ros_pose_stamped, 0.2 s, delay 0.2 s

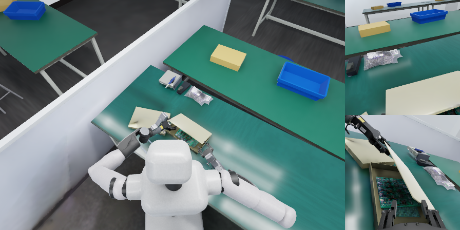R 301 -212 114, 90 41 -17, 44 -82 35, 46. L 482 -23 124, 55 -71 -44, -81 -58 -7, 70. Camera -154 14 1256, 53 -3 -85, -5 -100 0
right_pose: {position: {x: 0.3009, y: -0.2121, z: 0.1139}, orientation: {x: -0.704, y: -0.295, z: -0.645, w: 0.019}}
right_gripper: {position: 0.0458}
left_pose: {position: {x: 0.4817, y: -0.0234, z: 0.1240}, orientation: {x: 0.745, y: -0.407, z: 0.484, w: 0.214}}
left_gripper: {position: 0.0704}

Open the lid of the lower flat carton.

right_pose: {position: {x: 0.3129, y: -0.2178, z: 0.1217}, orientation: {x: -0.676, y: -0.357, z: -0.644, w: -0.042}}
right_gripper: {position: 0.0451}
left_pose: {position: {x: 0.4813, y: -0.0248, z: 0.1268}, orientation: {x: 0.743, y: -0.406, z: 0.486, w: 0.218}}
left_gripper: {position: 0.0703}
